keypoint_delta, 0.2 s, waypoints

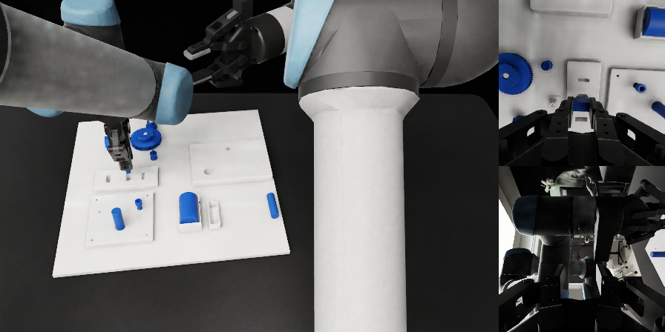R -78 450 687, -78 0 -62, 0 100 0, 38. L -217 630 663, 1 100 1, 14 1 -99, 19. Camera 697, 1 70 71, 100 -1 0

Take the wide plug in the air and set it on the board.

R500500500500505500500496500 L488480490539495538542494499
